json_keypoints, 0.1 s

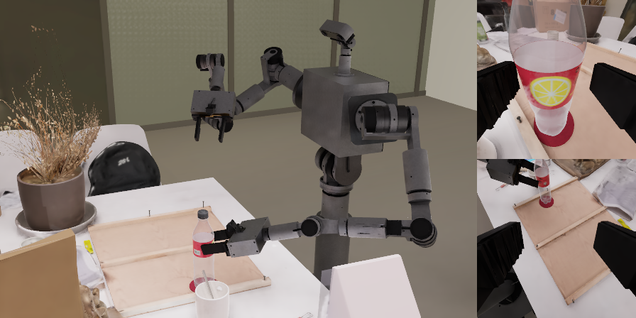R 418 -37 355, 34 58 -74, 86 -50 0, 71. L 522 308 154, 75 -58 -31, -61 -79 0, 71. Camera 942 1673 928, -32 -88 -34, -94 35 0
{"right": {"points": [377.7, -106.0, 444.6, 378.6, -13.7, 355.3, 457.7, -59.7, 355.5]}, "left": {"points": [431.2, 377.5, 190.5, 493.7, 271.5, 153.8, 549.5, 344.0, 153.5]}}

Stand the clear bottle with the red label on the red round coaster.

{"right": {"points": [377.7, -106.0, 444.6, 378.4, -13.6, 355.3, 458.0, -59.8, 355.5]}, "left": {"points": [421.6, 383.7, 198.6, 484.7, 278.0, 161.6, 540.4, 351.2, 161.6]}}
